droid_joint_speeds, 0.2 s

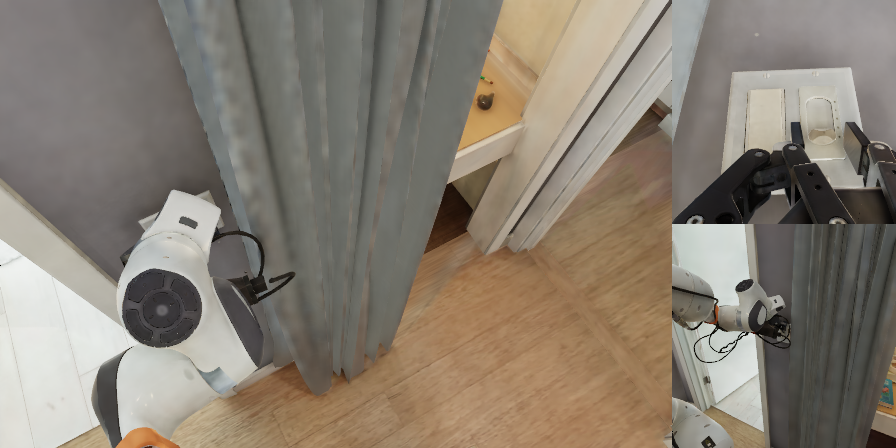R joints 3 -26 9 -145 -3 161 11, 546 115 1195, 68 7 -73, -10 100 0, 35. Camera 138 -7 1857, 44 -17 -88, -35 -94 0

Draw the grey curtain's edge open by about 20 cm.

[0.12, -0.42, -0.09, -0.15, 0.11, -0.29, -0.08, 0.32]
